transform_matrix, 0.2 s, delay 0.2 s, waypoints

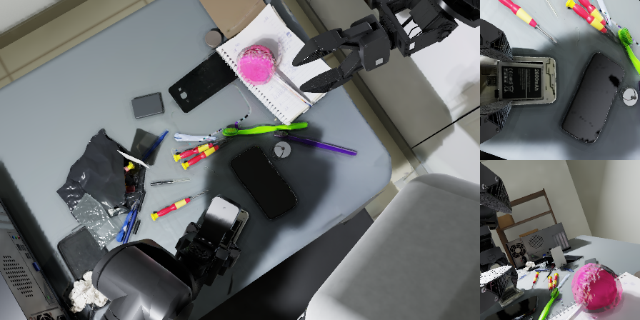R 405 -166 177, 15 98 -15, -36 -9 -93, 74. L 248 106 17, 16 -29 -94, -88 -48 0, 54. Camera 197 84 1040, 15 -10 -98, -53 -85 0
right matrix: 0.920 -0.362 0.147 0.405 -0.193 -0.092 0.977 -0.166 -0.340 -0.928 -0.154 0.177; gripper: 0.074
left matrix: 0.451 -0.878 0.158 0.248 -0.827 -0.478 -0.295 0.106 0.334 0.002 -0.942 0.017; gripper: 0.054

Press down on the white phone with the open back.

right matrix: 0.922 -0.358 0.147 0.404 -0.192 -0.092 0.977 -0.166 -0.336 -0.929 -0.154 0.177
left matrix: 0.451 -0.880 0.151 0.248 -0.828 -0.475 -0.296 0.107 0.333 0.008 -0.943 0.017; gripper: 0.063
